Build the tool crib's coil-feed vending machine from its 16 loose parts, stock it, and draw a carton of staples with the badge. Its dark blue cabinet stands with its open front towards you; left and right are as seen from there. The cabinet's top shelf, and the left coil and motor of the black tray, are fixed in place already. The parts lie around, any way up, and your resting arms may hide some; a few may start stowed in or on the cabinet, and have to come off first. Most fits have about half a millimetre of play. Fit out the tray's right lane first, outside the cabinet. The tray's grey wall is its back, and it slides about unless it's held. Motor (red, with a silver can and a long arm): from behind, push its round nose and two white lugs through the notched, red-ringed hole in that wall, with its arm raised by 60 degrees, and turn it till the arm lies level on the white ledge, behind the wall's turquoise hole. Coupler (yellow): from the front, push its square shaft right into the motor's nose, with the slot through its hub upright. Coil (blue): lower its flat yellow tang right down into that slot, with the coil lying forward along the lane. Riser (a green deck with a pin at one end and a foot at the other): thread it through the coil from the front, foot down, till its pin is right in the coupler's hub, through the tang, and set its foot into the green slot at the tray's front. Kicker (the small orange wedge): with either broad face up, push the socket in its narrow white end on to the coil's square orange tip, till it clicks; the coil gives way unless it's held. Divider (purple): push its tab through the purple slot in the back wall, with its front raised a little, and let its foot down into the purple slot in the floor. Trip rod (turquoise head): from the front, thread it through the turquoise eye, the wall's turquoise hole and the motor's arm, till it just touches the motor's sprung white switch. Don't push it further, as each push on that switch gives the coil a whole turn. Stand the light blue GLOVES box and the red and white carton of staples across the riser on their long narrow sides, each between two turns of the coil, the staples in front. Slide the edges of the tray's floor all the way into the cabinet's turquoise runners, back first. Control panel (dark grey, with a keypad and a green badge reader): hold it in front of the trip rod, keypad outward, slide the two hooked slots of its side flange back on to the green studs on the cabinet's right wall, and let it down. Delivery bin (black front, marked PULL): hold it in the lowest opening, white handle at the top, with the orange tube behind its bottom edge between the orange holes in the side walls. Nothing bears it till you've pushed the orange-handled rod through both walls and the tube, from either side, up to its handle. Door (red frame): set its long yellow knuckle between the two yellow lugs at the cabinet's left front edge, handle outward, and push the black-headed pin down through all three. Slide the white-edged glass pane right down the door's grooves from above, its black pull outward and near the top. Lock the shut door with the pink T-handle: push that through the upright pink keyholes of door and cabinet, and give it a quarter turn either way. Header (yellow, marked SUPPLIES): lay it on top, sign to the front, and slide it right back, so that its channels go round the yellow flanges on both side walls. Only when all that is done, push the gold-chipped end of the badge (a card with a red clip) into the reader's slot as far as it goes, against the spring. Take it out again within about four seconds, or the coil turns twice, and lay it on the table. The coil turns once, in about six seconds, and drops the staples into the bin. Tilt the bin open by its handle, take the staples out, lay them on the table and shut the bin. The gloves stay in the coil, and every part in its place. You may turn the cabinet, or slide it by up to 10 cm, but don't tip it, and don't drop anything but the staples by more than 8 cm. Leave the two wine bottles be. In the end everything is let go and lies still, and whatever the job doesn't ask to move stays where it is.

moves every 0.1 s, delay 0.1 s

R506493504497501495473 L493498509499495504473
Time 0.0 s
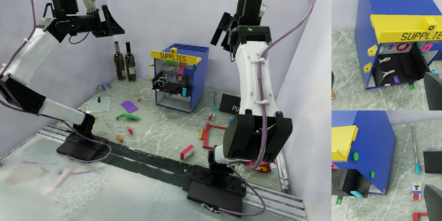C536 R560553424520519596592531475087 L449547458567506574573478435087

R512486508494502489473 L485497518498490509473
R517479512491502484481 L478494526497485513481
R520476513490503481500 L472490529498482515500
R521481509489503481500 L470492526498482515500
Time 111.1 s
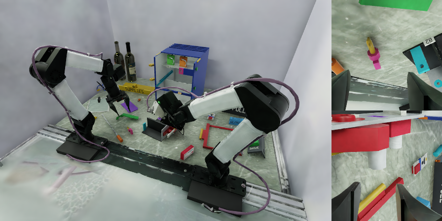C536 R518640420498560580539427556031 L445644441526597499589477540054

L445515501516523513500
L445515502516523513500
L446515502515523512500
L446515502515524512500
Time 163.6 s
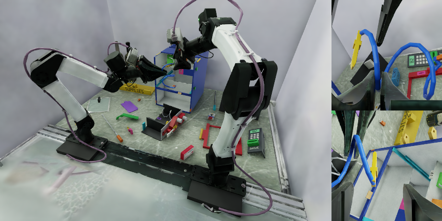C536 R508574434420548535496437577046 L500582430593470480492538408004

R493506501
R496505501
R497505500
R497506499
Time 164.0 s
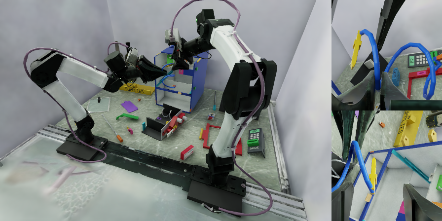C536 R506575435420548535496436577046 L500582430593470480492538408004

R497506499
R497506499
R498504498
R499500498
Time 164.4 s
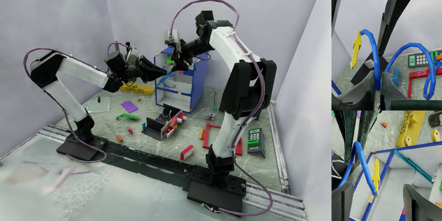C536 R506576435420548535496438578046 L500582431593470480492538408004

R500498498
R500497498
R500498498
hold
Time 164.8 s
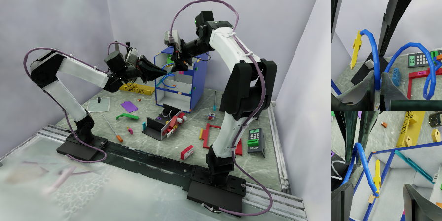C536 R506576435420548535497437578046 L500582431593470480492538408004

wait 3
R499501500
R499501499
R499501500
hold
hold
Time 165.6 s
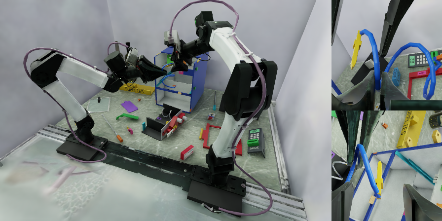C536 R505576434420548535496437578046 L500582431593470480492538408004

hold
R500499500500500500460
R500499500500500500460
R500499500500500500468
R500499500500500501493
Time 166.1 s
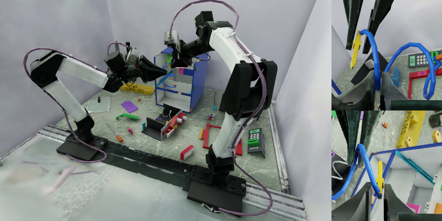C536 R505576434420548535496437578008 L500581431593470480493537408004

R500499500500500501493
R500499500500500501493
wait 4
L500501500500500500514
L500501500500500500512
L500501500500500500510
hold
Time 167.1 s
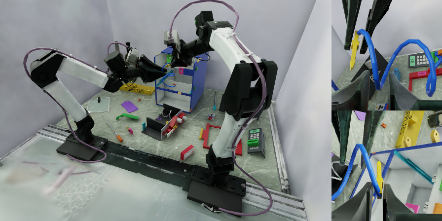C536 R505576435420548536497437578007 L500581431593470480493538408016

hold
hold
hold
hold
hold
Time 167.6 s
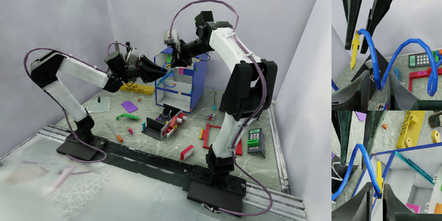C536 R505576435419547535497438578007 L500582431593470480493538408016

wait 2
L489504502
L478507505
R500497500495506499494 L469511505
R500494500491514500494 L462511504
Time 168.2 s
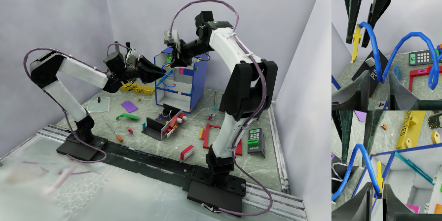C536 R505576434419547535497438578007 L498583432594471481493537408016

R501495500488520500494 L471520494503500505500
R501496502487524500494 L481532486506500511500
R504495504490522499494 L490533485506499513500
R506495506491523500494 L494546488506497518500
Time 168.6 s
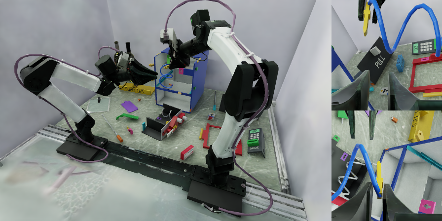C536 R504578433424552538507448585007 L490586432595473483495541409016

R506495507491524500494 L497557488506496522500
R506496507493522500494 L497557491504495521500
R505496507493523500494 L496560492505493522500
R506497508492524500494 L495562494506492523500
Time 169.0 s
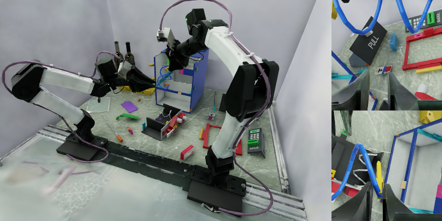C536 R504579433431557544521457588007 L489596428598488483491547412016

R505495508494522500494 L495557495506493520500
R505498508493523500494 L493558495507492521500
R505503508491524500494 L492560495508491522500
R505504508491522499494 L492553494507492520500
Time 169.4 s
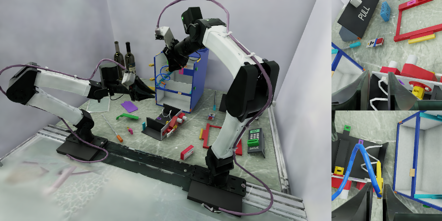C536 R504580432439561551535464586007 L488609425599505488487551415016

R504506509490523499494 L491554494508492520500
R505508509490525499494 L490555497509491521500
R504507508491522499494 L490549497508492518500
R505509507490524499494 L491537500506494514500
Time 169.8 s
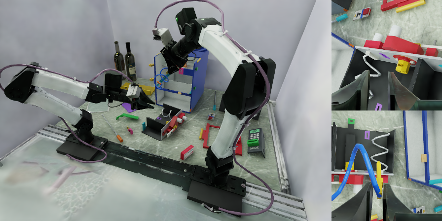C536 R504583433448566553549473583007 L488621421597523495483555418016

R505510507490526499494 L492524504503495509500
R505513507488529499495 L494515504502497505500
R504516506487531499494 L495511501501499503500
R505517507487532499494 L496510499
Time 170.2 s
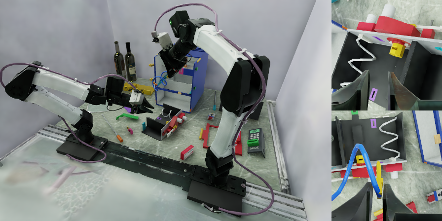C536 R504588433458573554564482574007 L486626422595530501483557420016

R505518506487532499494 L496510498
R506518505487532499494 L496508498
R506518505488532498494 L498505498
R505519505488531498494 L499501498
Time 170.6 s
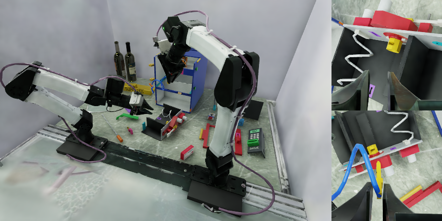C536 R504594433471582550581493558007 L485629422595532501482557420016

R504521504488531498494
R504522504488531498494
R505523503488531497494
R504524503488531497494
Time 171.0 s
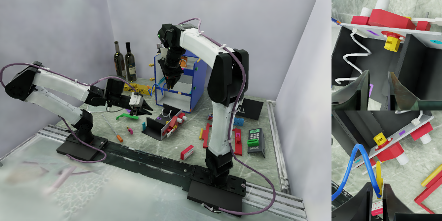C536 R505602433483589542593501536007 L485629422595533501481557420016

R504524503488531497494
R504526503488530497494
R505527503488530496494
R507529504488530496495
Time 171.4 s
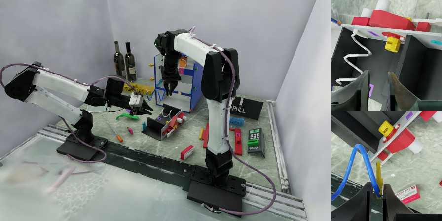C536 R504611432492595531599505512007 L485629422595532501481557420016

R507530504487530496494
R507532504487530496494
R507534503487530496495
R506537502486530496495
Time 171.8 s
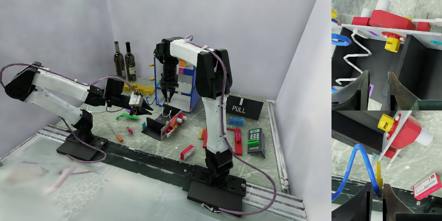C536 R504620432499598518599504487007 L485629422595532501481557420016

R506539500486529496495
R507532499488523496495
R508532497490519495495
R507528498492515496494
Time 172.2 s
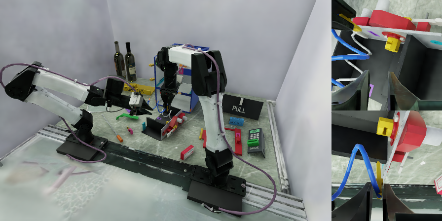C536 R503630432501600506593501465007 L485629422595532501481557420016

R507528499493513496495
R507527502494512496495
R507522503495509495495
R506519503497506495495
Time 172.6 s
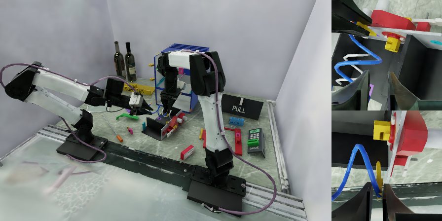C536 R504635431501600500589499455007 L485629422595532501481557420016

R507517502498504495495
R507518501499503495494
R508518501498503495495
R508518502499503495495
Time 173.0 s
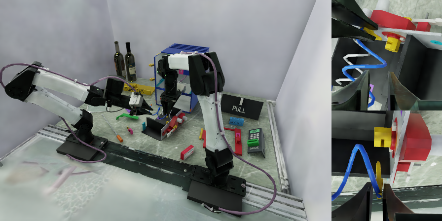C536 R503639431501600499588498453007 L485629422595532501481557420016

R507516502499503495494
R508515502499503495495
R508512502499503494495
R508510502499502494495
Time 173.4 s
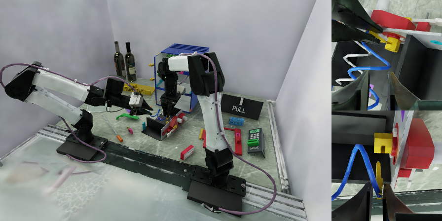C536 R503641431501600499588499453007 L485629422595532501481557420016

R509509501498502494495
R509509500498502494495
R509509500498502494495
R509508500498502494495
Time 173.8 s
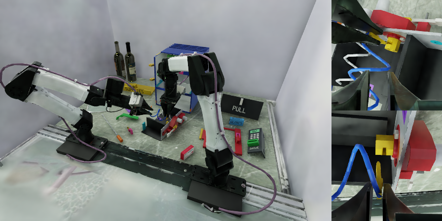C536 R503642432501600499588499452007 L485629422595532501481557420016

R508504500499502495495
R506501500500501497495
R504498500
R503498500
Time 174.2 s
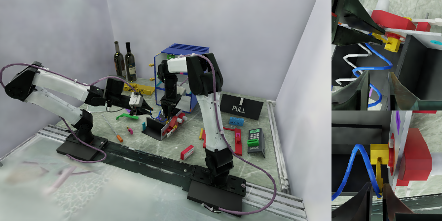C536 R504644432505600498587495451007 L485629422595532501481557420016

R501498499
R501498499
R500498499
R500498499
R499498499
R499498499
R499498499
R499498499
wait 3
R499498500
R499498500
R499498500
R497499500
R495501499
R495501499
R496501500
R497501501
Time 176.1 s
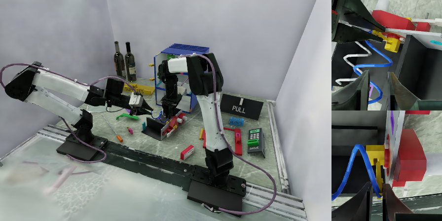C536 R505644432506600498587494451007 L485629422595532501481557420016

R497501501
R497501501
R497501501
R497501500
R497500500
R497500500
R497500500
R498500500
R498500500
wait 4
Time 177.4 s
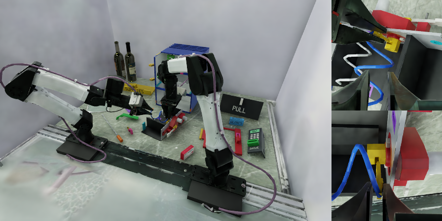C536 R505644432505600498587494451007 L485629422595532501481557420016

hold
R499501501
R499502501
R499502501
R499502500
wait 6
R500503500498500499495
R501505500
R501507499497500498495
R501509499497500498495
R501508499497500498495
R501508500497500498495
R501507500497500498495
